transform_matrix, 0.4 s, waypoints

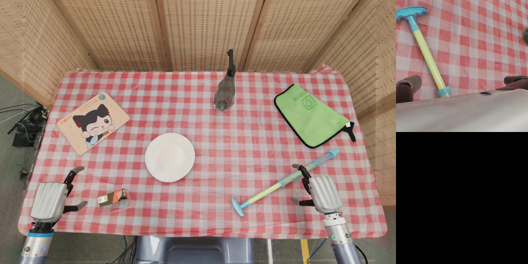R 338 -336 151, 34 56 -75, 90 3 42, 101, tips -10 67 137, -17 157 142, -26 79 95, -37 81 73, -56 79 71. L 316 356 175, 42 -55 -72, 86 -1 51, 102, tips 18 63 138, 28 156 138, 29 79 81, 42 79 67, 57 78 57. Camera 242 9 874, 35 -2 -94, 1 -100 3
right matrix: -0.260 0.905 0.337 0.338 0.826 0.028 0.564 -0.336 0.501 0.425 -0.754 0.151; gripper: 0.101; thumb: -0.010 0.067 0.137; index: -0.017 0.157 0.142; middle: -0.026 0.079 0.095; ring: -0.037 0.081 0.073; little: -0.056 0.079 0.071
left matrix: 0.283 0.860 0.424 0.316 0.836 -0.005 -0.549 0.356 -0.470 0.510 -0.721 0.175; gripper: 0.102; thumb: 0.018 0.063 0.138; index: 0.028 0.156 0.138; middle: 0.029 0.079 0.081; ring: 0.042 0.079 0.067; little: 0.057 0.078 0.057

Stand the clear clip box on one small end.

left matrix: 0.155 0.907 0.392 0.325 0.906 0.027 -0.422 0.345 -0.393 0.421 -0.818 0.156
